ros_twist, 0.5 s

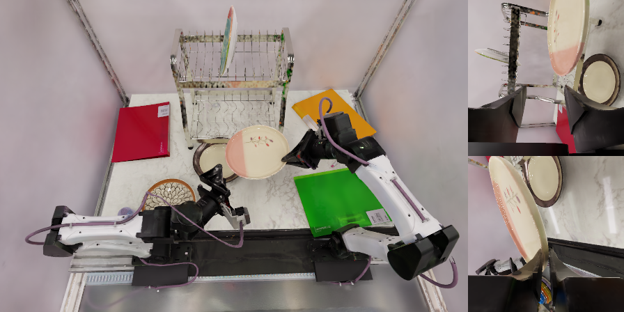R 232 -119 261, 45 55 -70, -29 -65 -70, 9. L 159 85 297, 77 -63 -12, -25 -13 -96, 55. Camera -185 47 970, 52 0 -85, -2 -100 -1

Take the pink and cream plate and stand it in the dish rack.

right_twist: {linear: {x: 0.001, y: 0.000, z: 0.001}, angular: {x: 0.00, y: 0.00, z: 0.00}}
right_gripper: {position: 0.000}
left_twist: {linear: {x: -0.016, y: -0.018, z: -0.031}, angular: {x: 0.12, y: -0.02, z: -0.06}}
left_gripper: {position: 0.055}
